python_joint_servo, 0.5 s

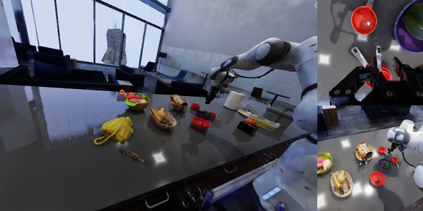R joints -25 44 -3 -80 7 127 -43, 665 -323 121, 6 3 -100, -20 98 2, 33. Camera -10 592 425, 79 -47 -40, -41 -88 22
arm.servo_j([-0.429, 0.776, -0.047, -1.393, 0.126, 2.221, -0.743])
arm.gripper.move(0.033)

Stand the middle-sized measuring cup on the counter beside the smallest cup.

arm.servo_j([-0.422, 0.847, -0.032, -1.282, 0.110, 2.189, -0.787])
